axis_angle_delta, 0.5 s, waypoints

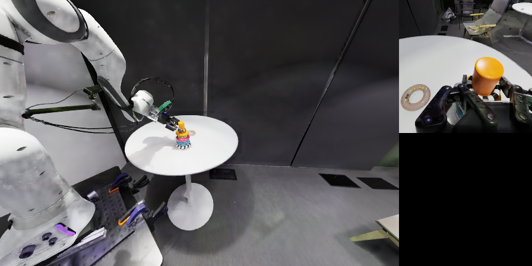R 591 96 147, 56 -67 -50, -76 -64 1, 59. Camera 192 -485 498, 61 63 -49, 72 -70 -1

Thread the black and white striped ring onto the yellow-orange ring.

position: 0.3 0.0 -1.2; rotation: 0.56 -0.70 0.45 0.4; gripper: 4.4
